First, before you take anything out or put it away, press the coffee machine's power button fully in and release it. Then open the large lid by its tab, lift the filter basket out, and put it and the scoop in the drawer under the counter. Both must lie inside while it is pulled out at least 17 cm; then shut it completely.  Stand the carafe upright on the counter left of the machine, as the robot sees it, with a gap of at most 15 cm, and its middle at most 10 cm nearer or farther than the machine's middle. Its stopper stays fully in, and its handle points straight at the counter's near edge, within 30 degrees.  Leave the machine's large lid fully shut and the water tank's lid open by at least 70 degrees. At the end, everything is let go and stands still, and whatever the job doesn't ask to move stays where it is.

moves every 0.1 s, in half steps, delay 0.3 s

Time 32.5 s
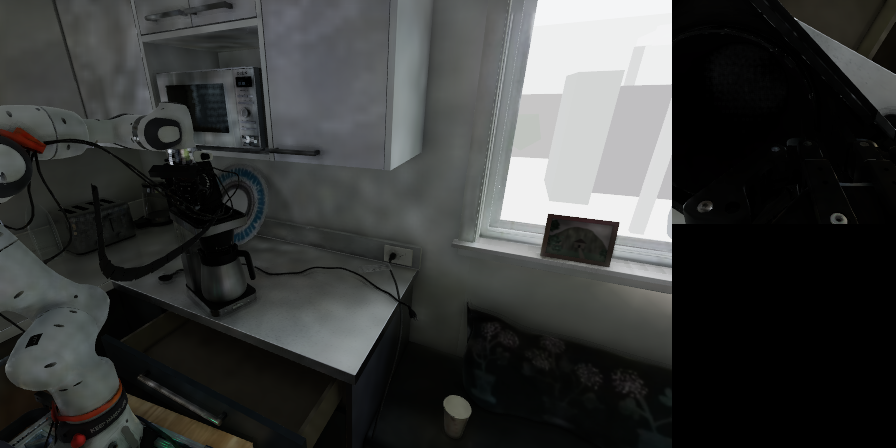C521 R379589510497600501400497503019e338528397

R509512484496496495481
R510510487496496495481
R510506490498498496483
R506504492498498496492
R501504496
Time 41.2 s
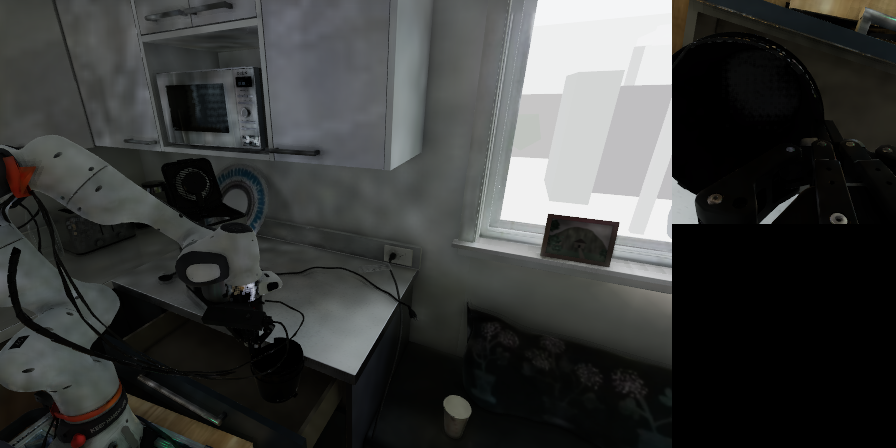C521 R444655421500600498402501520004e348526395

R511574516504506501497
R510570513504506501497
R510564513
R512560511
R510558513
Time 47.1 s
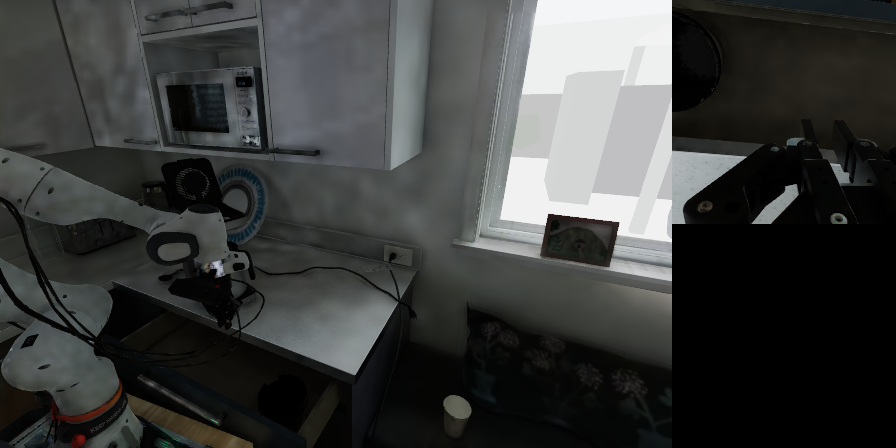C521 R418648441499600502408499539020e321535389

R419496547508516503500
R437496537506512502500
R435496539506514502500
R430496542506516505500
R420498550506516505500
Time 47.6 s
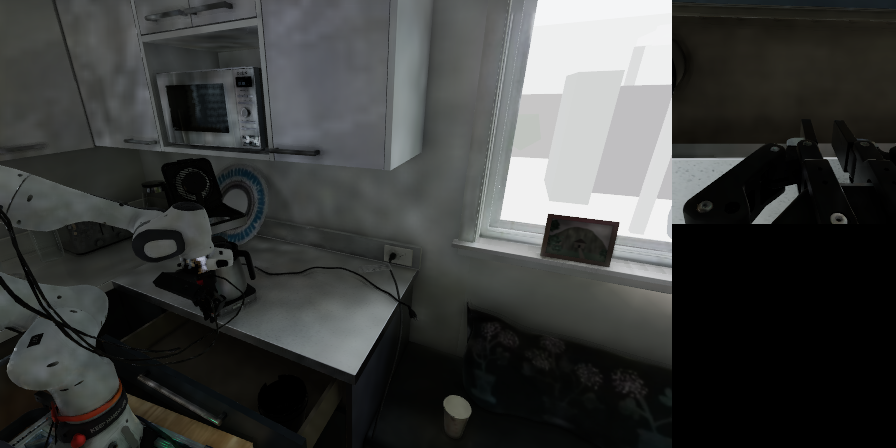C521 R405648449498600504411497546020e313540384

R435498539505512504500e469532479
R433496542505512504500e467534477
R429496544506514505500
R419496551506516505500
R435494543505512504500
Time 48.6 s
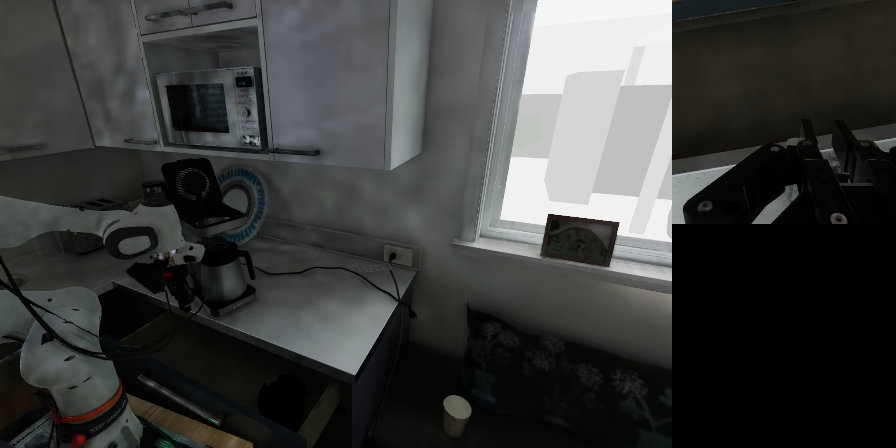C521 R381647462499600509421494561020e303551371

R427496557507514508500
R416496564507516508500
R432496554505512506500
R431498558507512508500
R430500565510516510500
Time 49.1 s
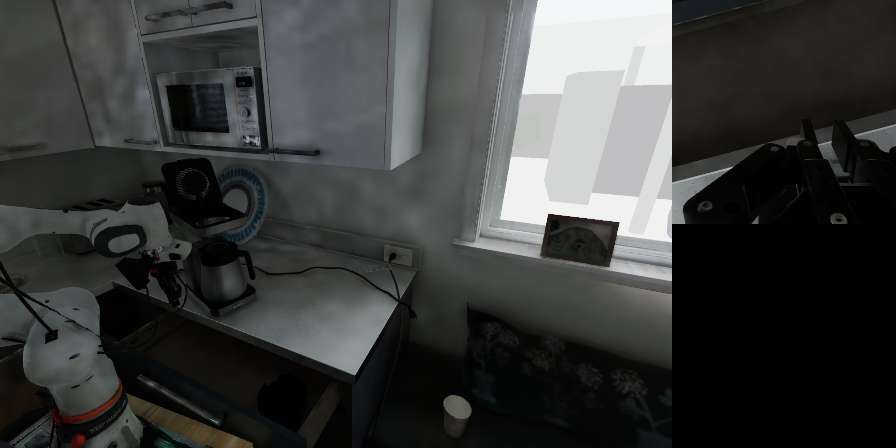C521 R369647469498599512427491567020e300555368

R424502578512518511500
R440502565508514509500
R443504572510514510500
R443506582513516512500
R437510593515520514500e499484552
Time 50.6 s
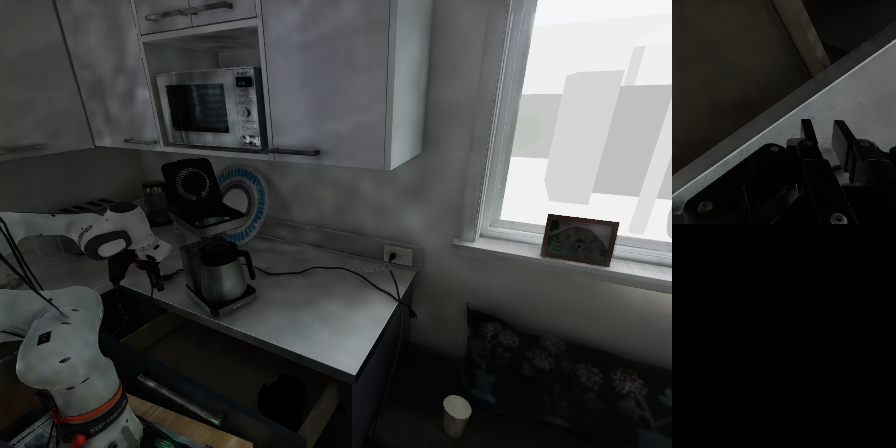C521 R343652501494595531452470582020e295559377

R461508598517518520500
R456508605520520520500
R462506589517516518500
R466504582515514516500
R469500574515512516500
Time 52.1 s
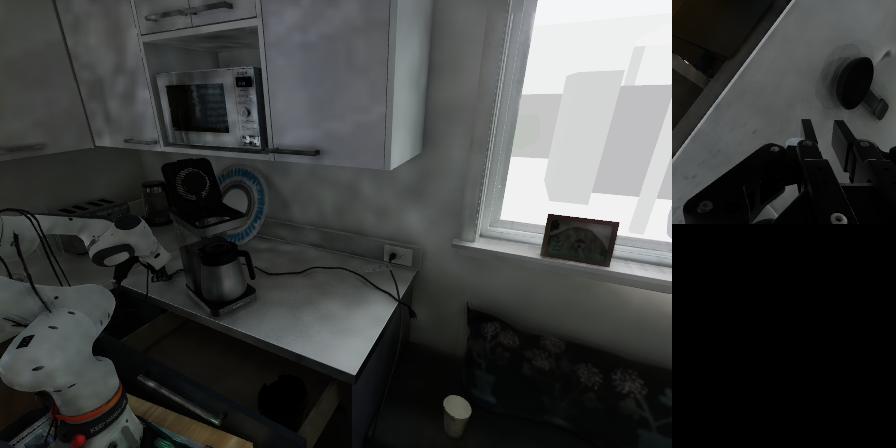C521 R330659529489586551478448583020e293563396

R493490530508502503500
R494490528508502503500
R495490526508502503500
R495488526508502503500
R496490522
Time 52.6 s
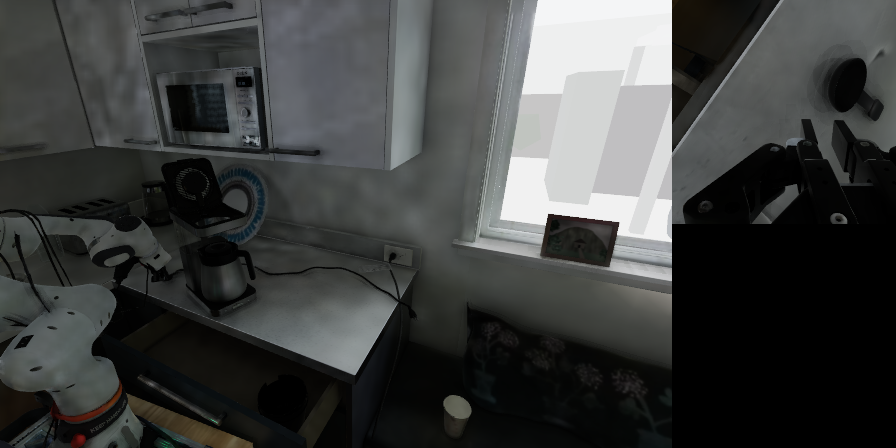C521 R330660531489585552480447582020e292564398

R496494515
R497496508
Re508488506
hold
R498500496
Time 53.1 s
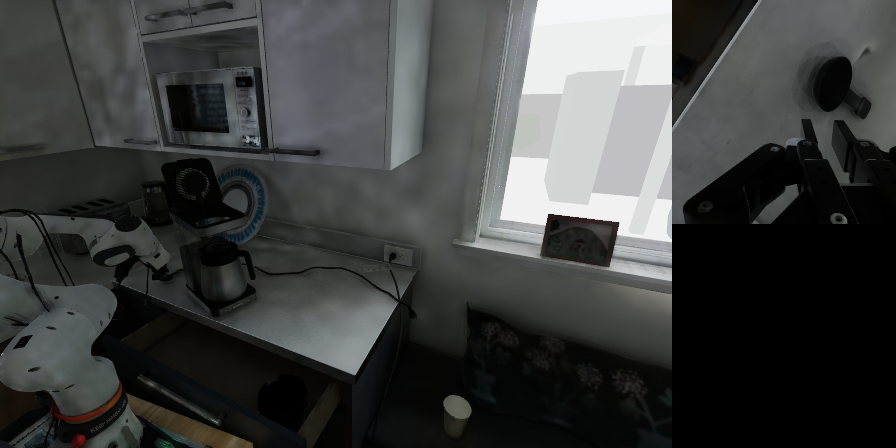C521 R329659535489583555482444581020e292565399

R498500496
R498498496
R498498496
hold
hold
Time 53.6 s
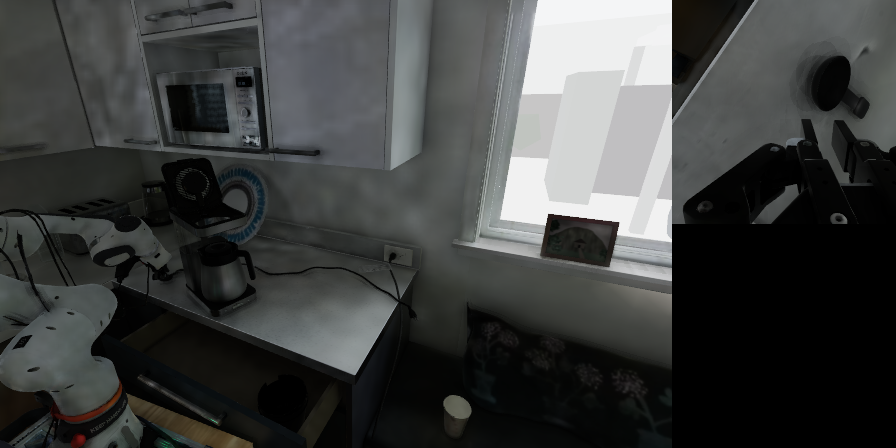C521 R329659535489583555481444581020e292565400

R502502497
R502502497
R502504497
R502502497
hold
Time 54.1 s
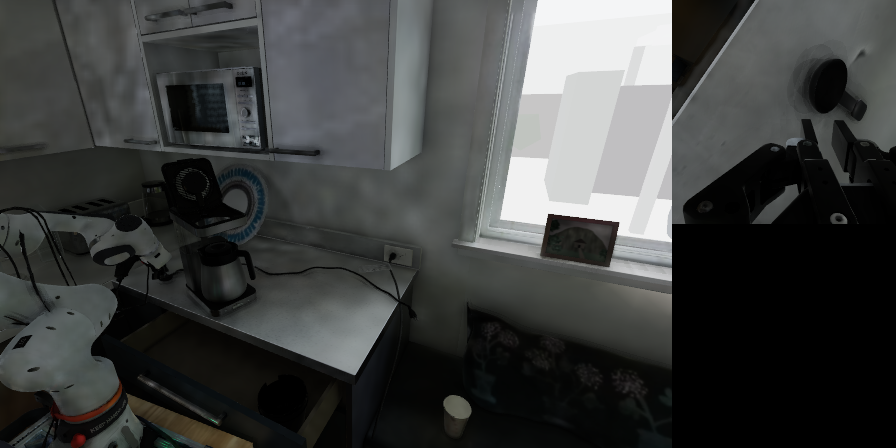C521 R329658535488582555482443581020e293563400

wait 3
R485512506
R472524514
R474522515
R472524524
R475524529
R480522530
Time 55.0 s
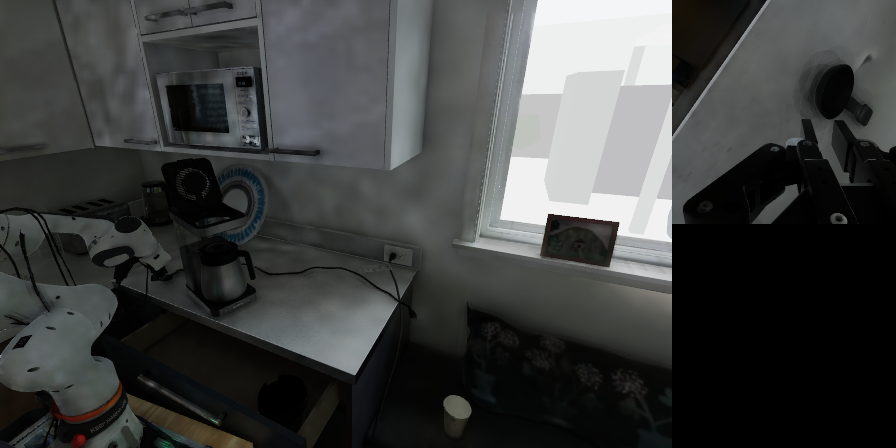C521 R327660534488583554481444581020e293563400

R489524532
R494524531
R498524529501506498500
R499522527
R499522527
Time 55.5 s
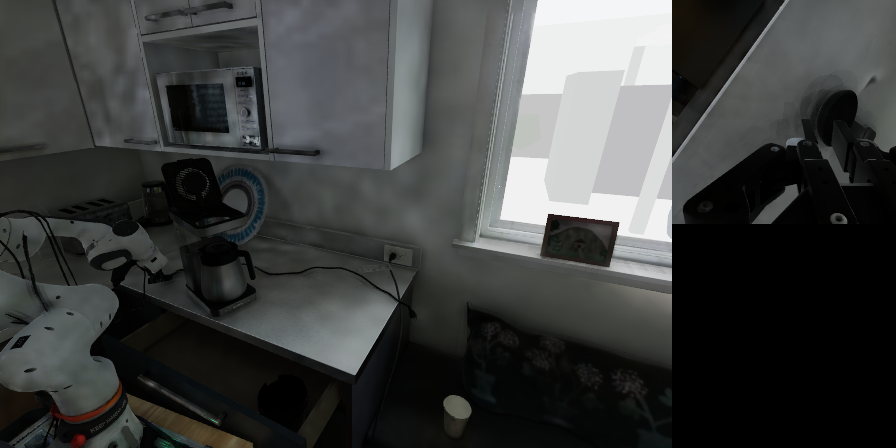C521 R322664536486583554480445581020e293565402

R499522527502506501500
R499518524502506501500
R500514523
R500510517
R499508514502504501492
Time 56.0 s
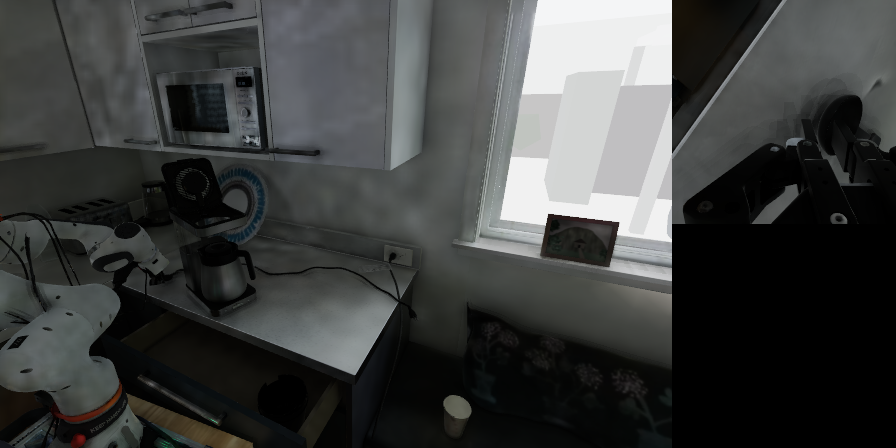C521 R322667538487583554480445581020e292567405

R499508514502504501492
R499508514502504501494
R500508513
R501508508
R499506504
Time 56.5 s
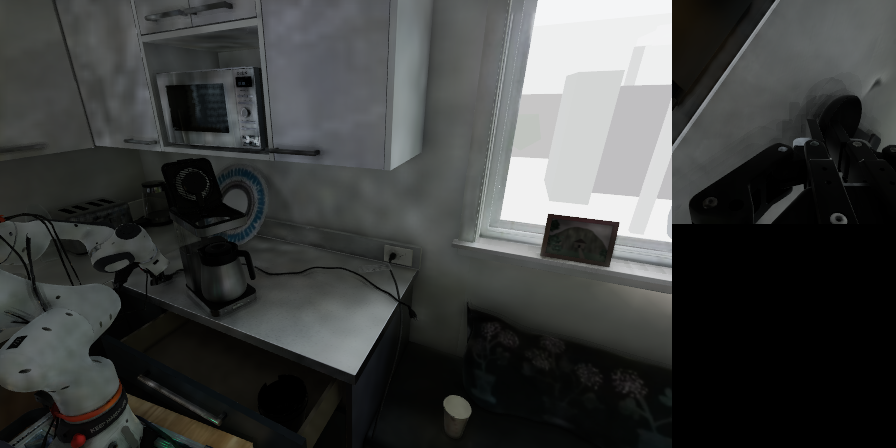C521 R322668540487583554481444581012e292569406

hold
hold
R498496499
R500496497
R500496497
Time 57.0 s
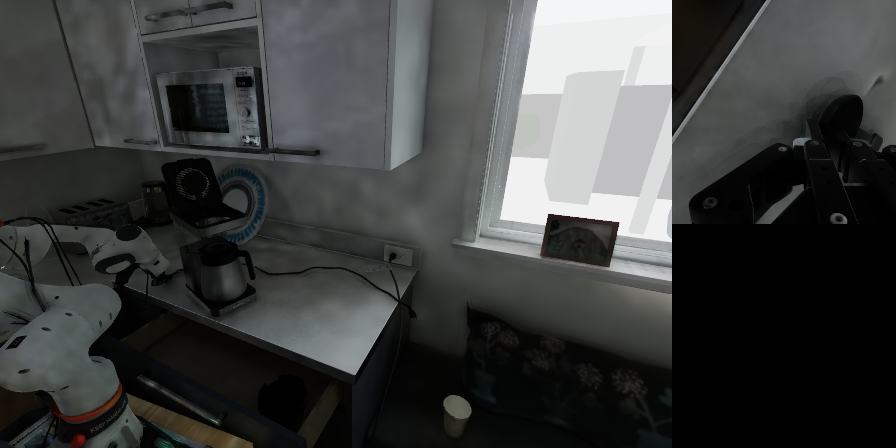C521 R322669541488583555482444581012e290572406

R500496497
R500496497
R500496497
R500496497
R500496497
R500498497
R498498496
R498498496
R498498496500500500494
R500500497500500500494
R500500497498500499495
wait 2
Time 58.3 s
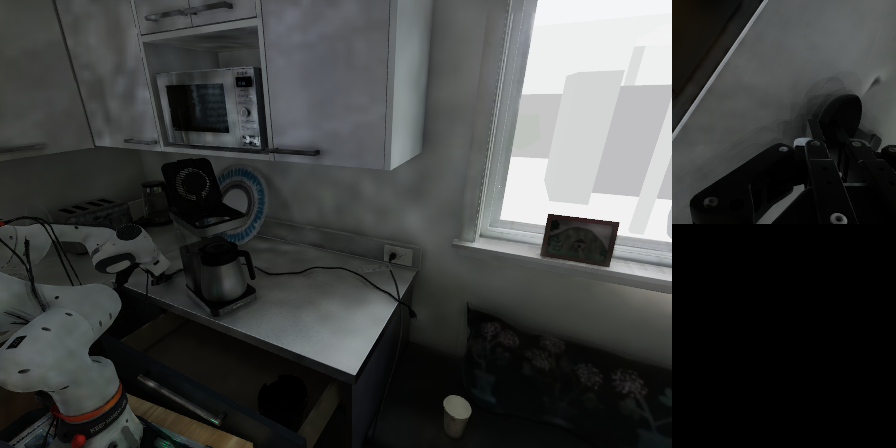C521 R322669541488583555482444581008e290572406

hold
hold
hold
hold
hold
hold
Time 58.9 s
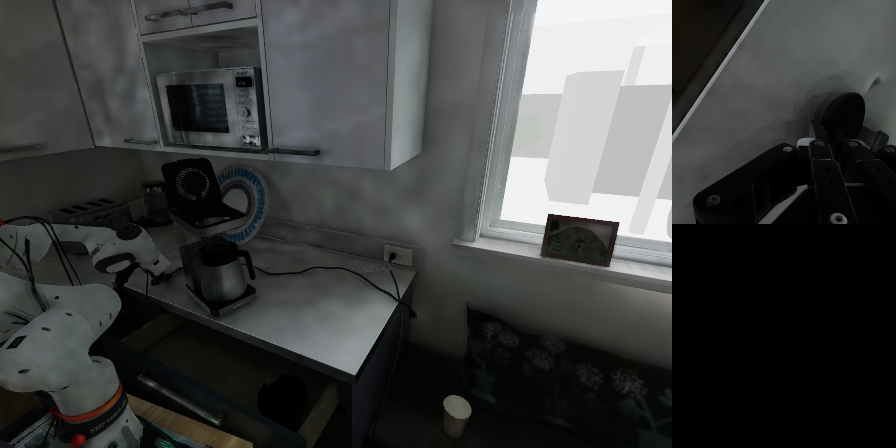C521 R322669541487583554482444581006e290571406

hold
hold
hold
hold
hold
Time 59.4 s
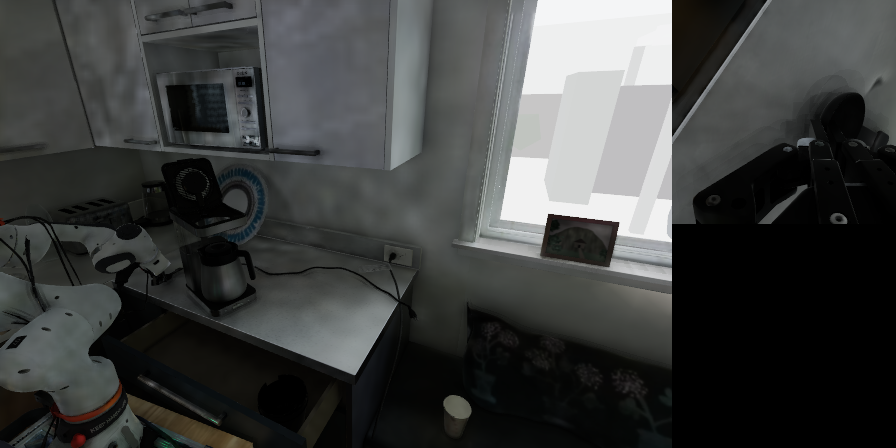C521 R322669541488583554482445581006e290571406

hold
hold
hold
R500500500501500498495
R500500500501500498495
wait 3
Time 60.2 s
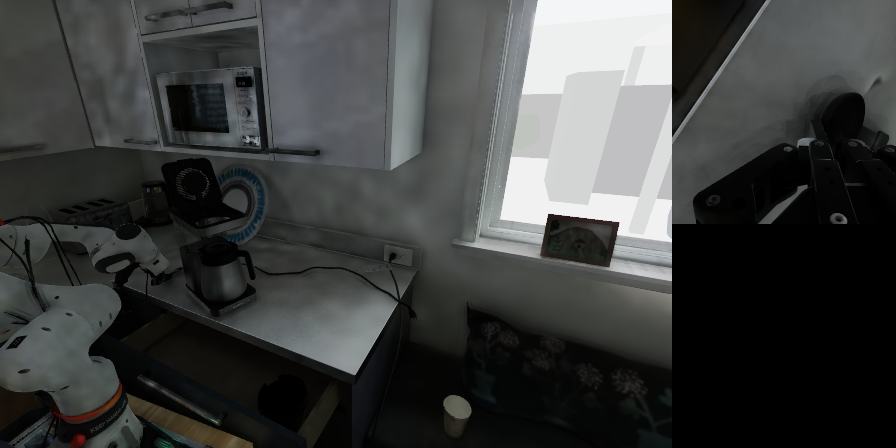C521 R322669541488583554482445581006e290571406

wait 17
R501474488
R503446477
R510420440498494499494
R513402407496488499494
R517418388490484500494
R521442380485480504494
R527464382480476503494
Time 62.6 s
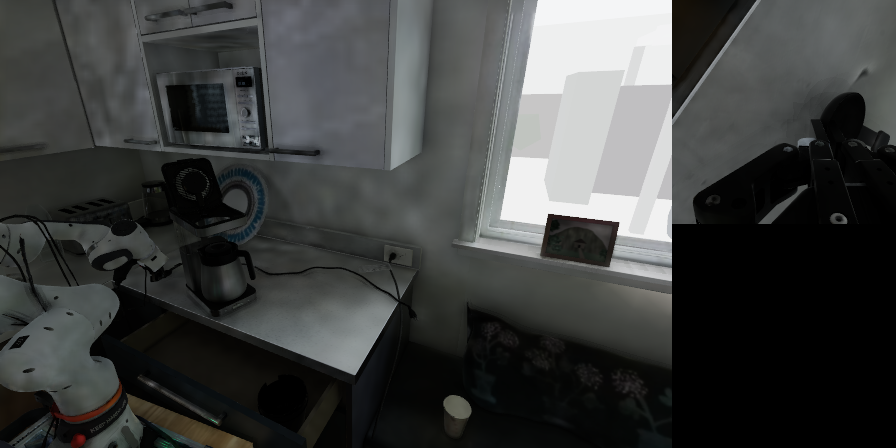C521 R324662539491582556479443580006e291569401

R522482411483480502494
R526490417483478500494
R530496415480474497494
R536494407479470494494
R527496425482476497494
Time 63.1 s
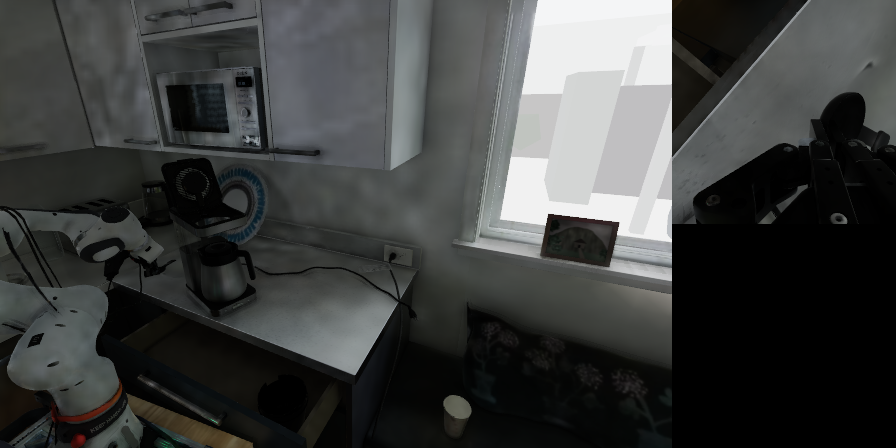C521 R329650521489586551469449580006e296557385

R528496423482474497494
R530496417481472496494e534468465
R537492408479470494494
R527494425482476497494
R530496425484476498494
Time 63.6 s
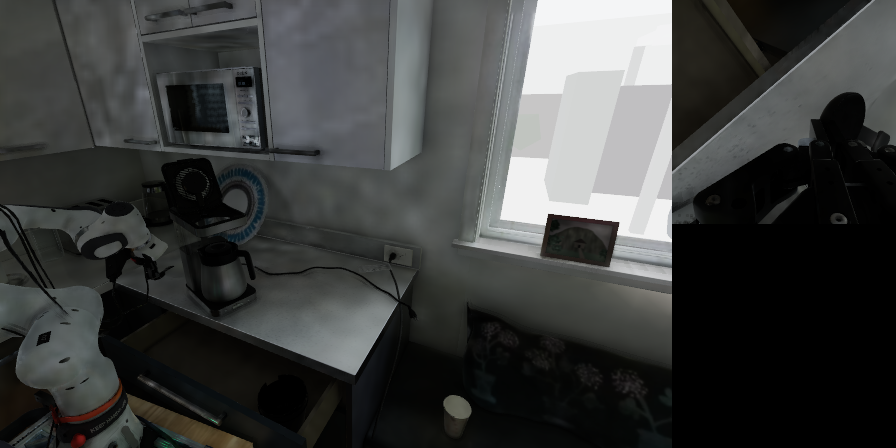C521 R336648509489590542456457579006e299554378

R535498421484474495494
R546498412482472494494
R536498429485478496494
R542496429486478495494
R547496425486476495494
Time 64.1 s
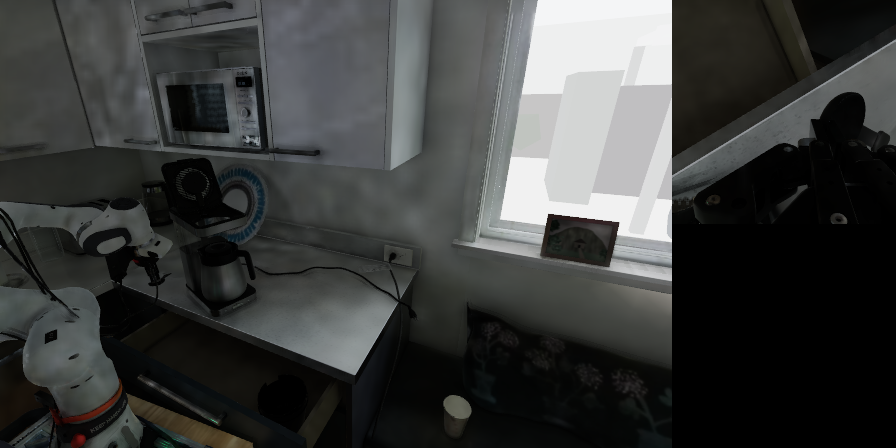C521 R343646497488594532443467575006e303551372

R556496417486474492494
R541496433488480496494
R545498434490480497494
R550500430490478497494
R562500422490476497494
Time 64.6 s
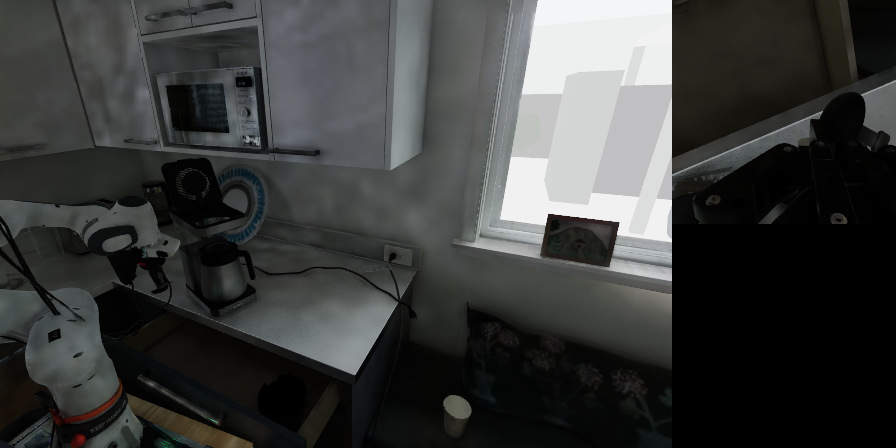C521 R353646486489596525432474569006e304550369

R544500438491482498494
R547502441492484501494
R553504440492482501494
R566504432490480500494e493502520
R576506430492480501494e493496532
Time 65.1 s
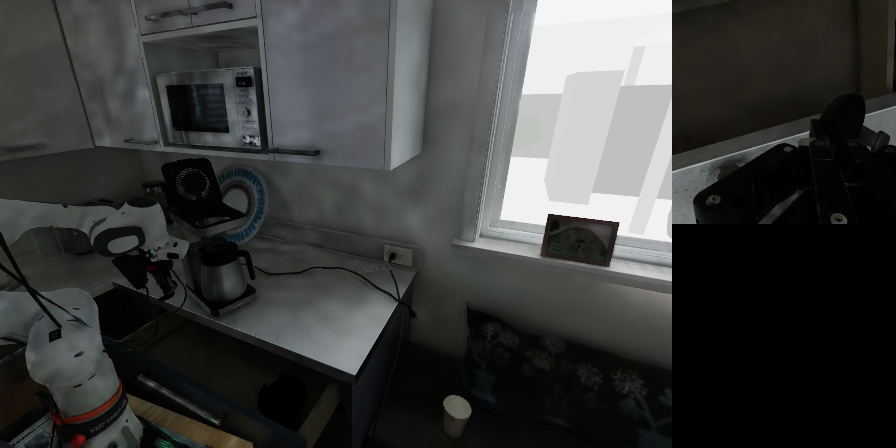C521 R363646476489597520424479562006e305550367

R582508432493480502494
R580508435492480504494
R577508435492480504494
R574510438492480507494
R572512439491480508494
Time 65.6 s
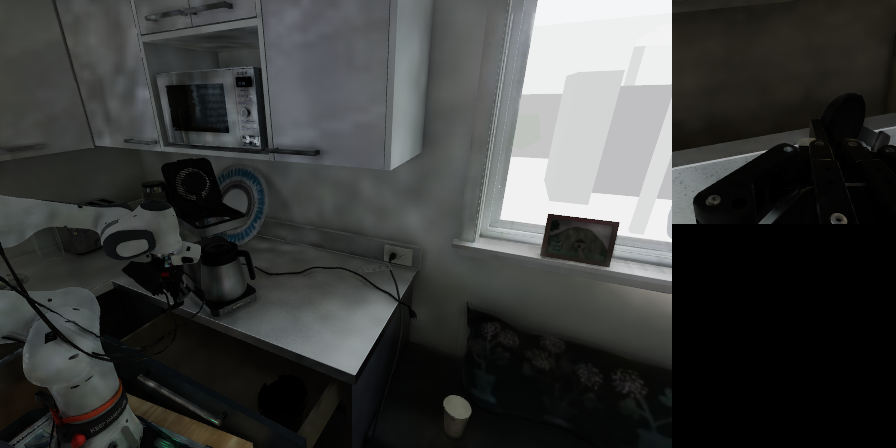C521 R377647466490598517417482554006e305549370

R572518442493480510494e542454574
R572526444494480511494e552448580
R569528449496482509494
R567542455497484510494
R561554459499484512494
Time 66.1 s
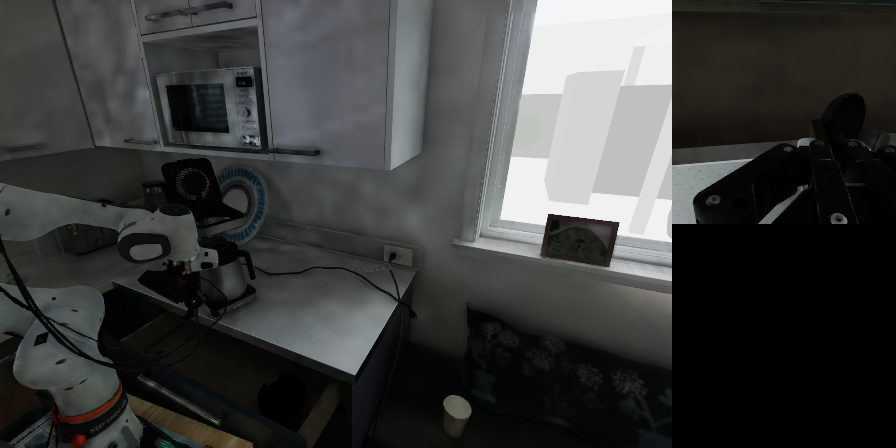C521 R393649454489599513411485544006e309544380

R548554466498484513494
R539568472501486516494
R533578480502486517494
R522568487502490514494
R517578490502490517494
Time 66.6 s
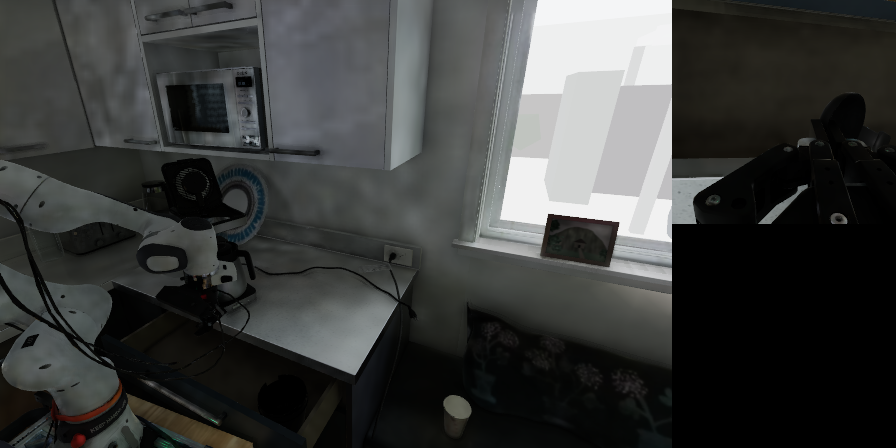C521 R404656447487599511409484537006e318537391

R515586494504490518494
R510572500504492515494e643468540
R510578503505492516494e665474537
R512584504508492516494
R510570507506494515494
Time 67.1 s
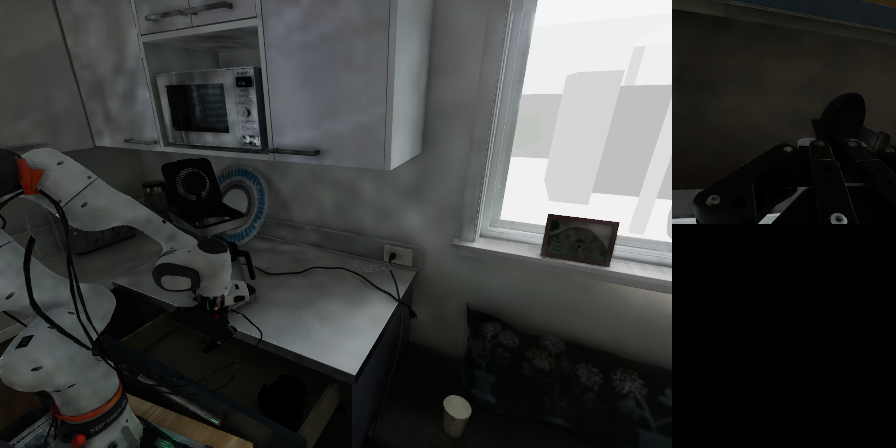C521 R409669443482598511408480532006e339528398

R503566510506496515494
R499558512504496511494
R497556510504496508494
R496556509502496507494
R496556509502496507494
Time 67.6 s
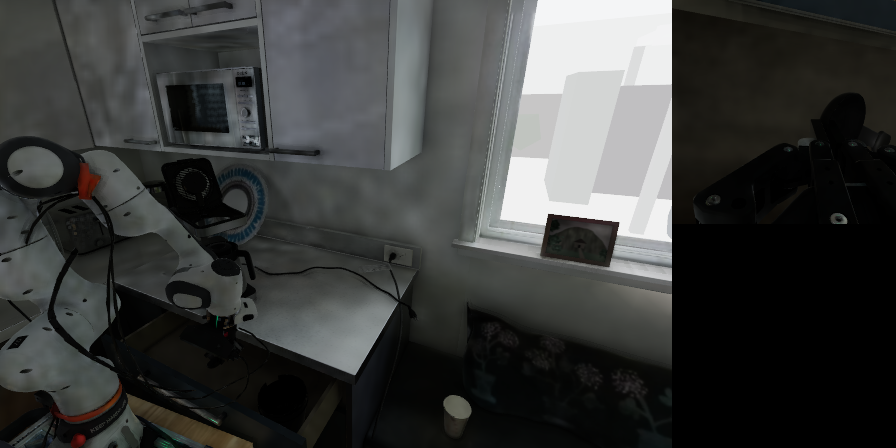C521 R412682442477597513408475530006e364526402

R496556509502498507494
R496556509503500510494
R495558506503502510494
R498558506501502508494
R496560505502502507494
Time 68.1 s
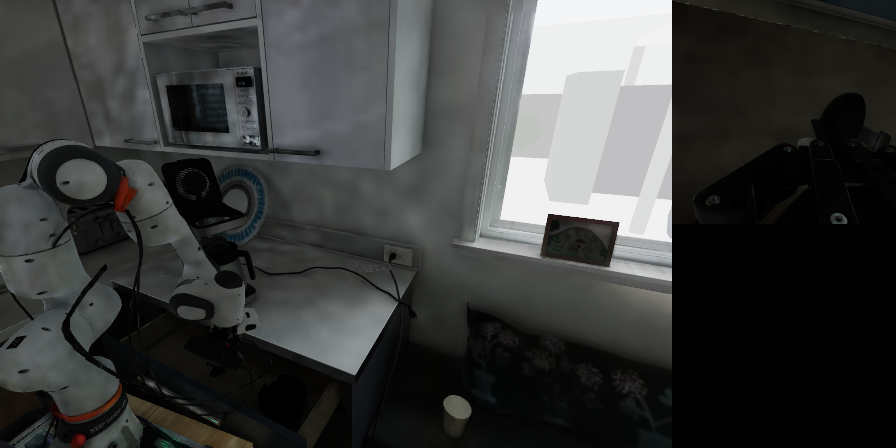C521 R412690442478597512407475528006e379528402

R495558506502502507494
R492552507501502508494
R492546507500500507494
R494534508
R494528505
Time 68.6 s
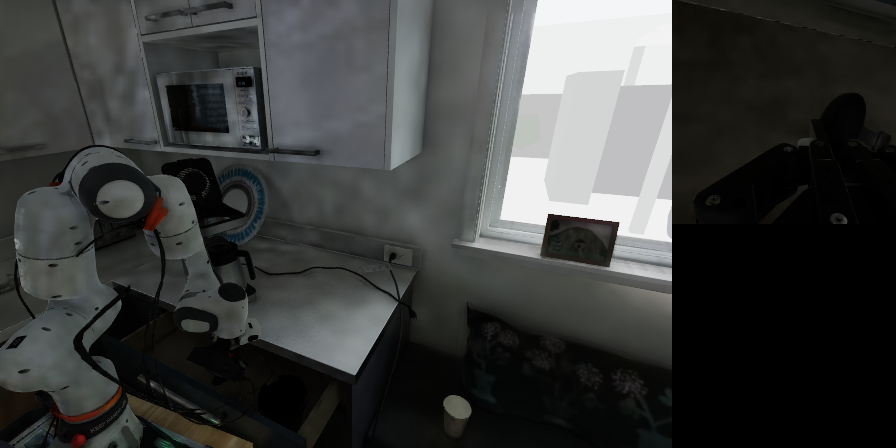C521 R412699442477596513408474528006e395533402

R494526505
R496526502
R496528502
R494528501
R494524501
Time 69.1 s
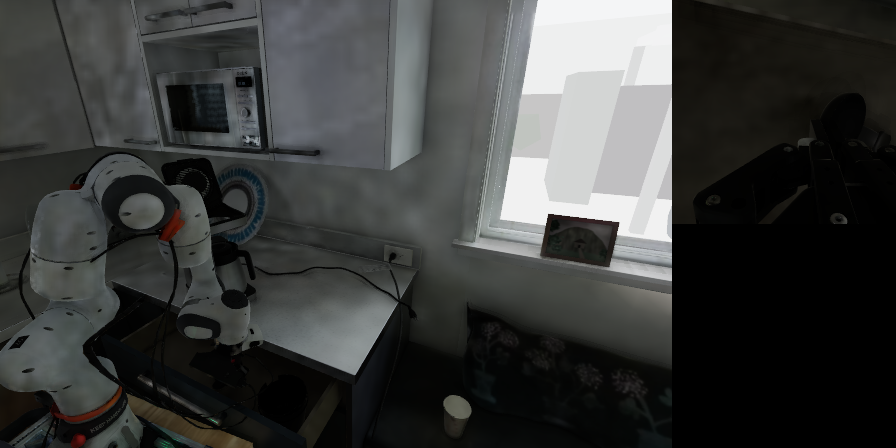C521 R412703443476596514408473528006e403537403

R494520501
R494514501
R494512498
R494510498499500504518
R494510498500500503518
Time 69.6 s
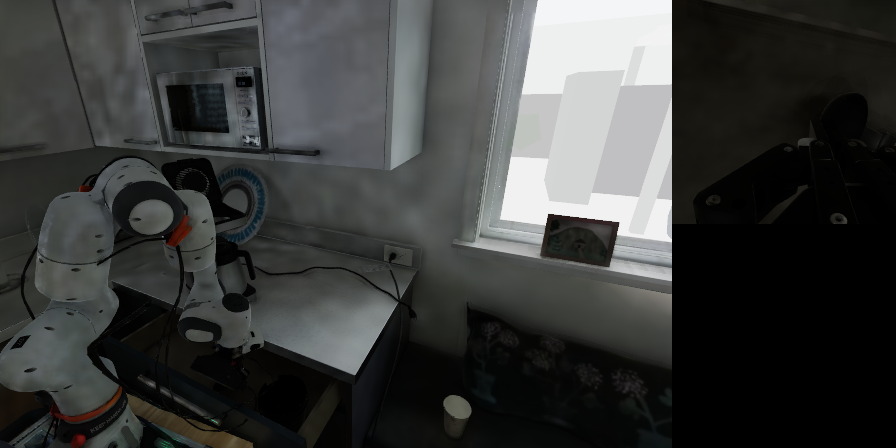C521 R412706443475596514408472528006e406539403

R494510498500500503517
R497508500499500502509e504506508
Re500502507
hold
R500496503
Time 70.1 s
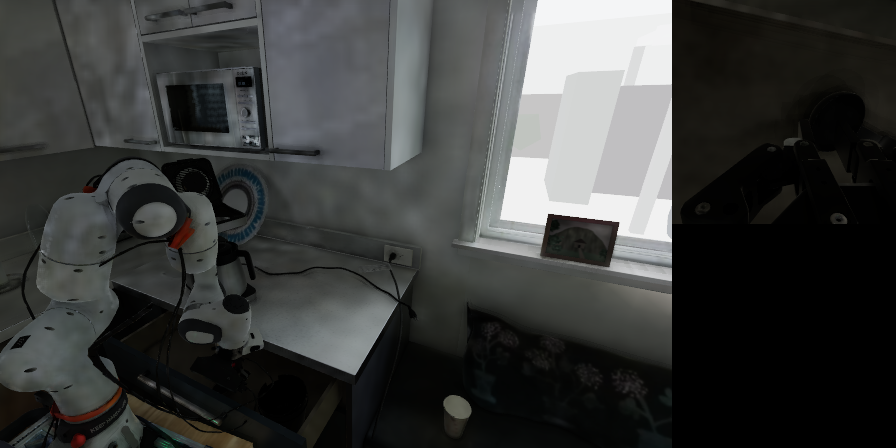C521 R411707443474596514408471528023e408540403

R500496500
R498496499
R498496499
R498496499
R498496499
R498496499
R501496498
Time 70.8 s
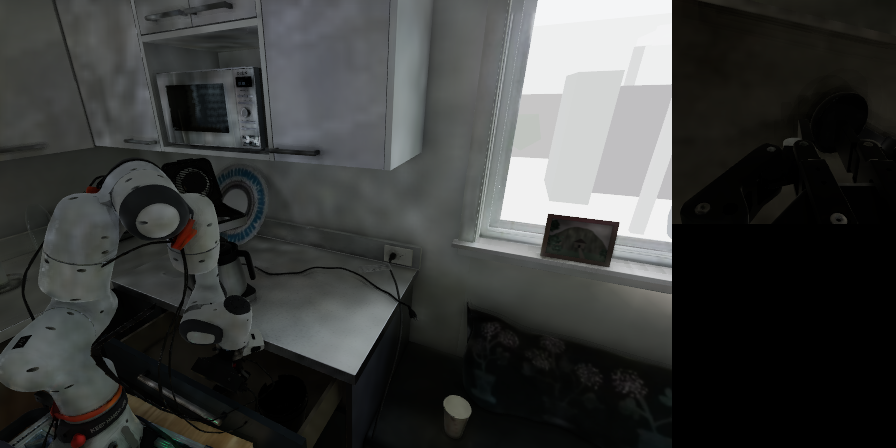C521 R411708443474596513408471528024e408541404

R501496498
R501496498
R500496497
hold
R497498498
R497498498
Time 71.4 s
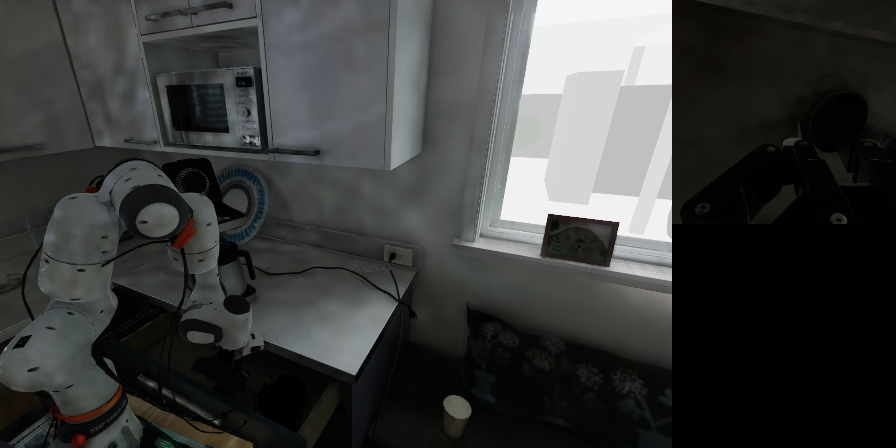C521 R412708443474596513408472529024e408541404

hold
hold
hold
hold
hold
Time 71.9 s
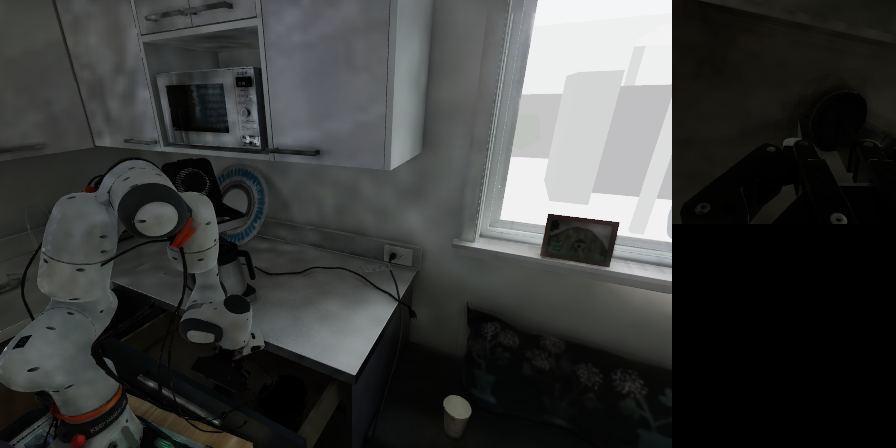C521 R411707443474596513408471528024e407540404

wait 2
R512454494
R527408488
R544368478
R559344465
R562336452500502493476
R558336446503504490476
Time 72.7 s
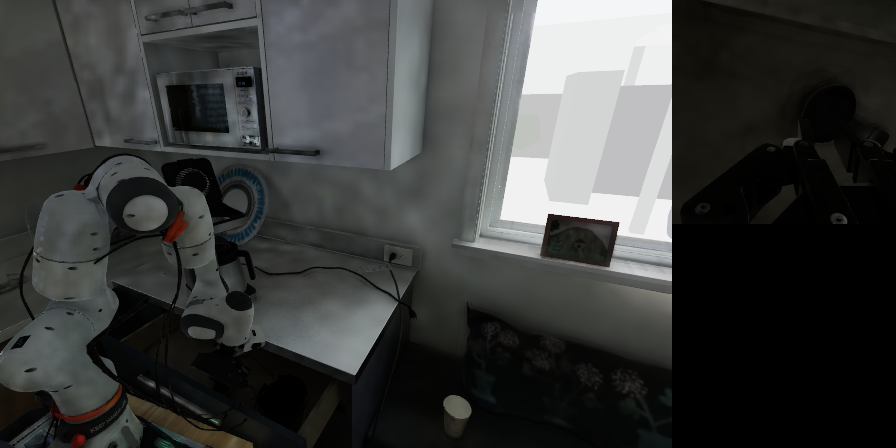C521 R412702444472595514409469528024e400536403

R559352432512508487479
R561366416519512484488
R555414404524512485500
R551456400524514488500
R543490400523512490500
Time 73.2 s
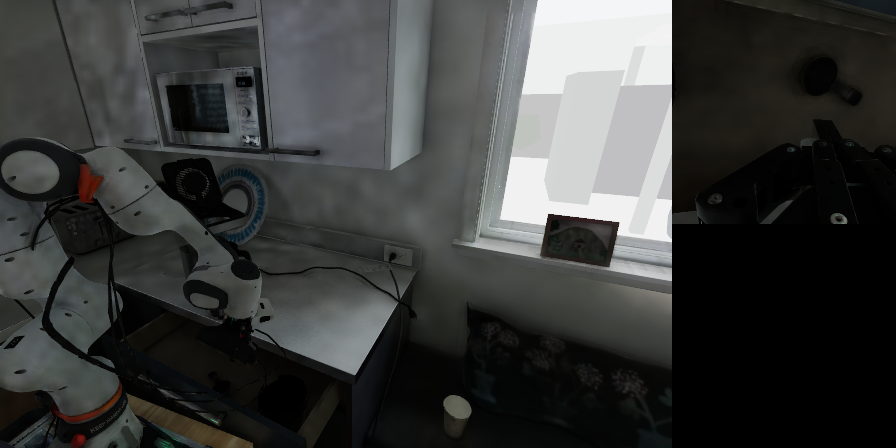C521 R423674438475595520409470528001e365525400

R531506426519510494500
R533514427518510496500
R536516427521510496500
R541520416522512494500
R536522429520510497500
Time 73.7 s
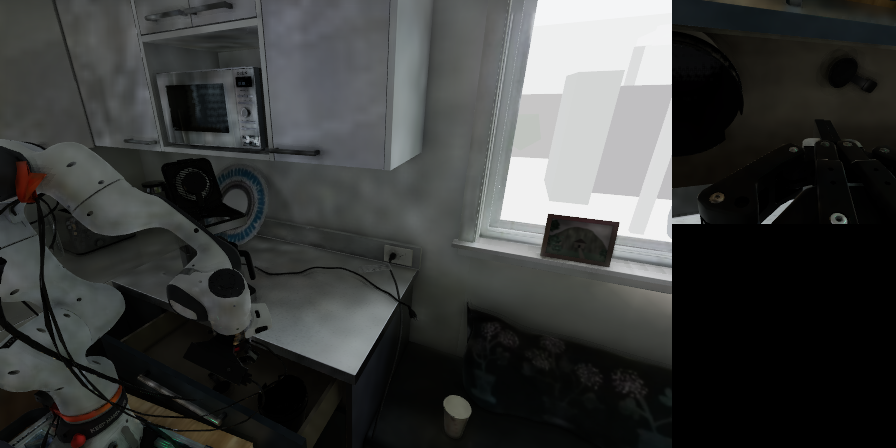C521 R432665421485592535409473531000e353525397

R537524425520510497500
R542526424521510499500
R550524415522510497500
R544524428520510497500
R545530424521510499500
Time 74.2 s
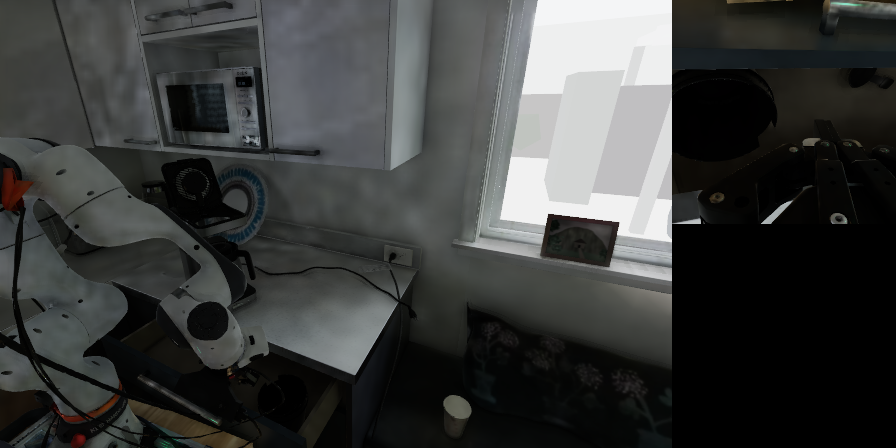C521 R437666409492588547409475533000e359524393

R548534421521510499500
R552538411522510497500
R544538423518508499500
R539562439514506501500
R535582454510504503500
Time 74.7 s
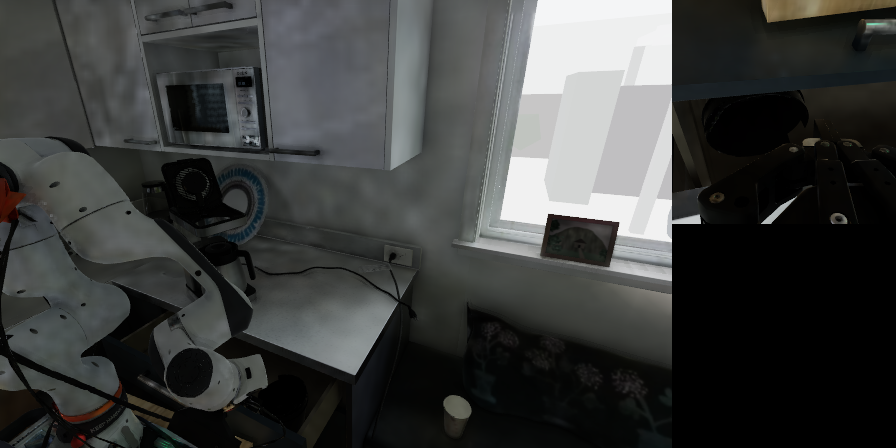C521 R444667395500581559410475535000e371525386

R531592466509504504500
R528592466508504503500
R523576467
R519568474
R517560480
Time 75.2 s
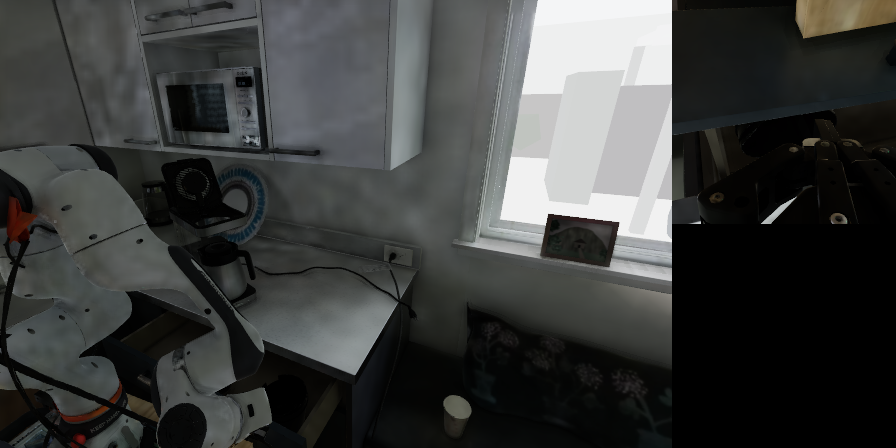C521 R449674389503576565410474535000e384527380

R516556485
R514554488495500504500
R513552490495500504500
R510550490495500504500
R510550490495500504500
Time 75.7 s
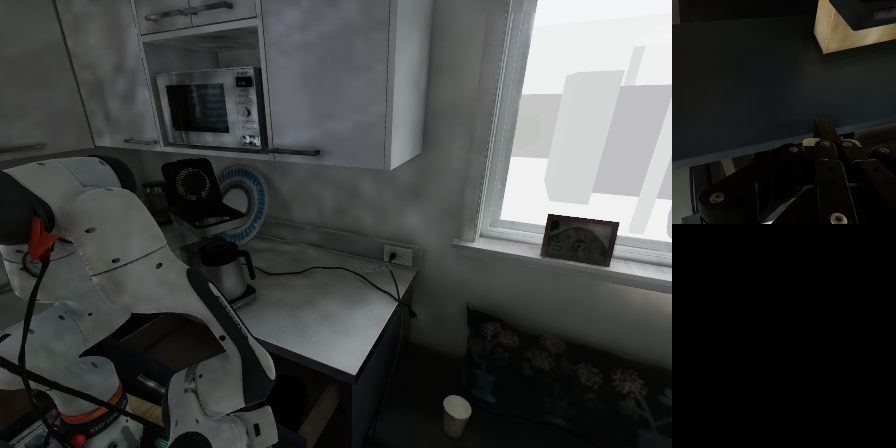C521 R451681388504574567410473535000e394531375

R510550490495502504500
R508548489495502504500
R507542488495500504500
R504536485495500504500
R504532485495500504500
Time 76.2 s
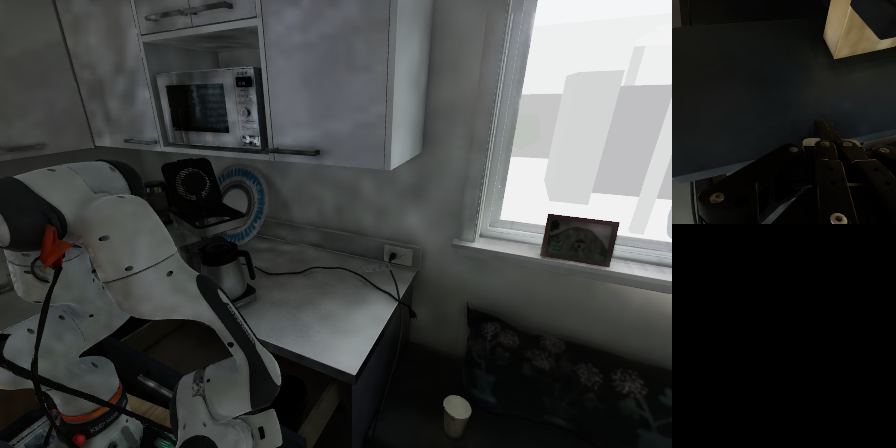C521 R453685389504574567410473535000e398533374

R502532484495502504500
R502530484494502505500
R501528488496500505500
R500520493
R501512496
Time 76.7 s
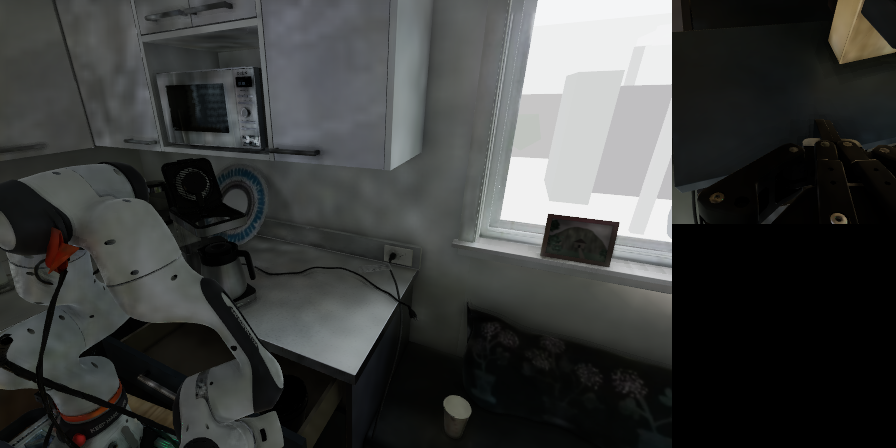C521 R453687389504575567410473535000e399534374

R500504497
hold
R497494498
R497494498
R496494499
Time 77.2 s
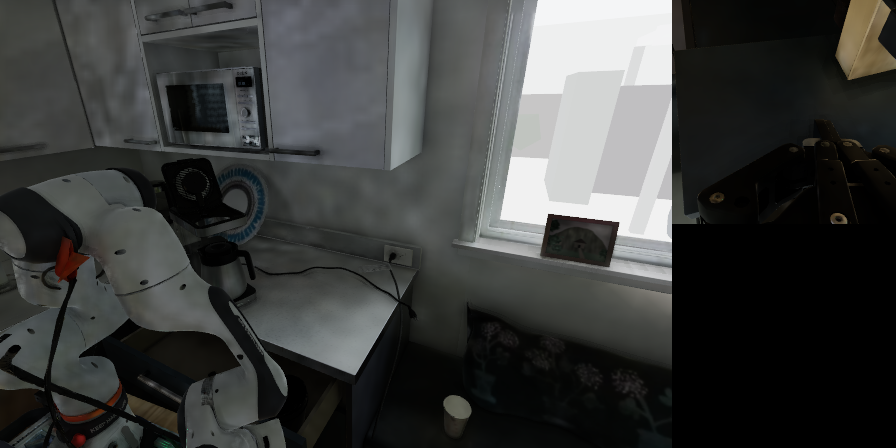C521 R454690388503575566411472536000e403536372

R496494499
R496494499
R497494500
R498494499
R497494500
R497494500
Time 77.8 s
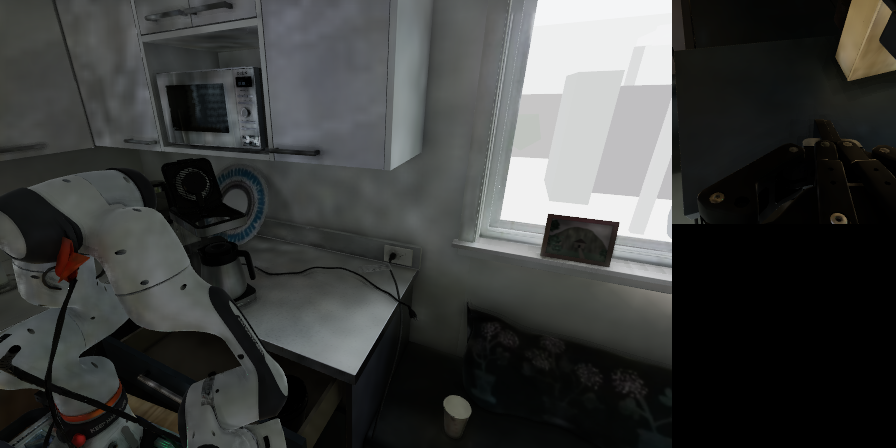C521 R454690388502575566411472535000e403536372

R497496500
R494498501
R494498501
R496500502
hold
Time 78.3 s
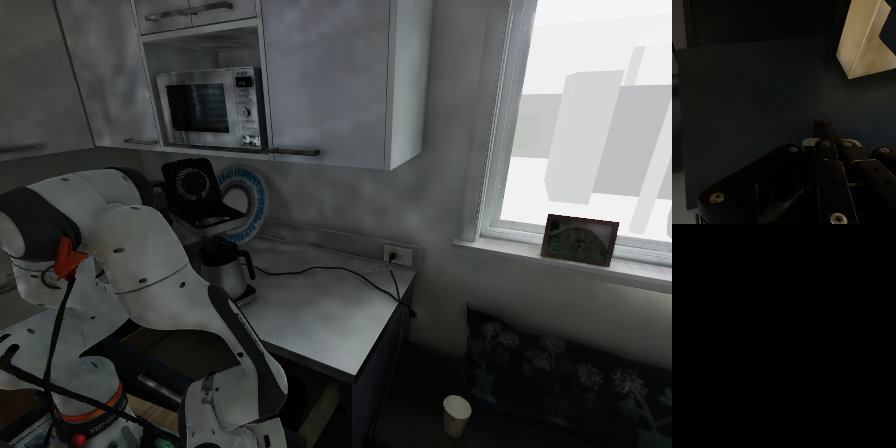C521 R454690388503576565411472535000e402536372

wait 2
R506500509
R510502517
R519504532
R525506544
R539510565504502498500
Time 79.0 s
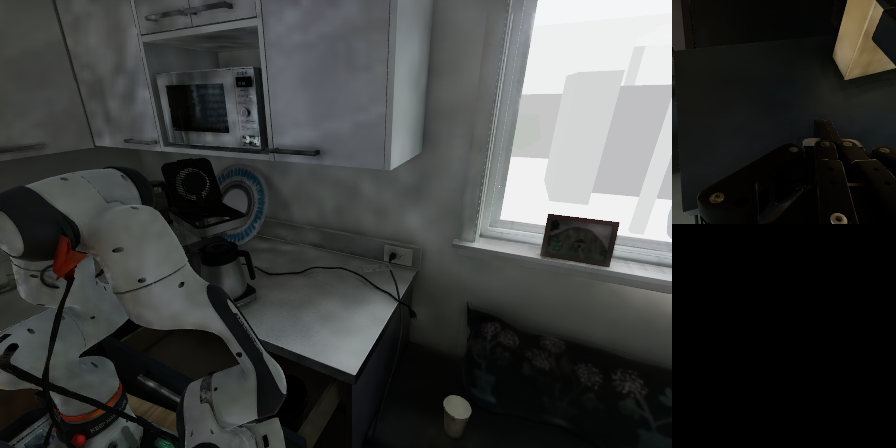C521 R453690388502576565411472535000e402536373

R551512581507502498500
R549512577507502498500
R557516591510500497500
R559520597511500498500
R554522584510502497500
